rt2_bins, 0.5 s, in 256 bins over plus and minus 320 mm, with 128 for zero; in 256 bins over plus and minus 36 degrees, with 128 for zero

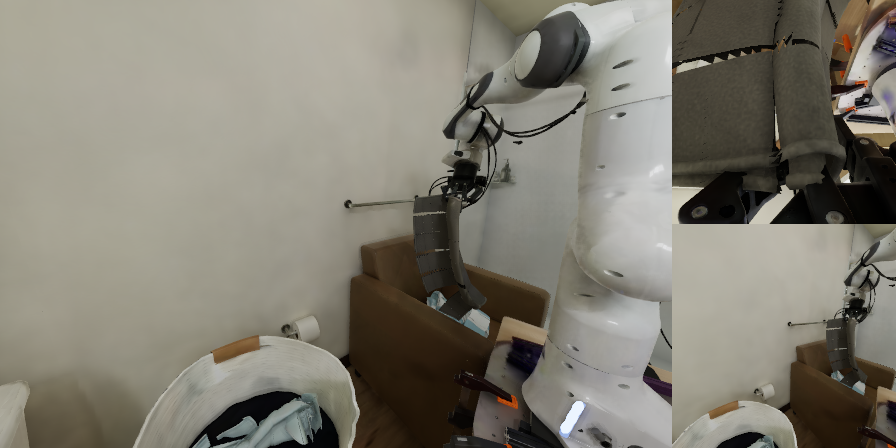R 310 -311 332, -3 55 -84, -100 -2 3, 23. Camera 111 537 446, 65 -73 -22, -74 -67 1

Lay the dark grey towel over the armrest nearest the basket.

0 128 128 128 127 128 127 255
